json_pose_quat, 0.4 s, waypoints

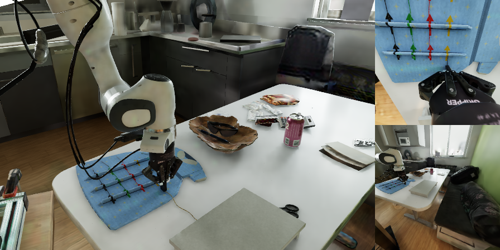R 460 176 20, 1 0 -100, 97 24 1, 1. Camera 277 -510 572, 32 84 -44, 93 -36 0
{"arm": {"position": [0.460, 0.176, 0.020], "rotation": [0.001, 0.618, 0.787, 0.004], "gripper": 0.001}}

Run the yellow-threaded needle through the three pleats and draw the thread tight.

{"arm": {"position": [0.450, 0.198, 0.017], "rotation": [-0.001, 0.624, 0.781, -0.002], "gripper": 0.000}}
